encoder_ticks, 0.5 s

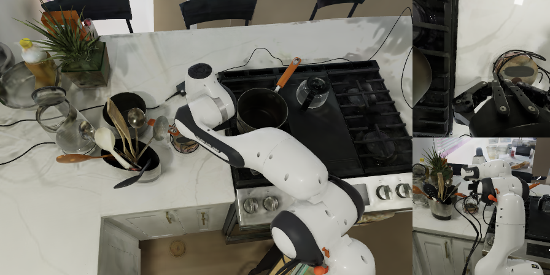R joints -31 28 19 -82 -8 110 20, 671 -192 92, 0 1 -100, 54 84 1, 6. Camera 298 162 1031, 32 -33 -89, -72 -69 0
1694,2369,2265,1114,1953,3301,2277,6

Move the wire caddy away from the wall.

1693,2360,2265,1107,1952,3299,2278,0
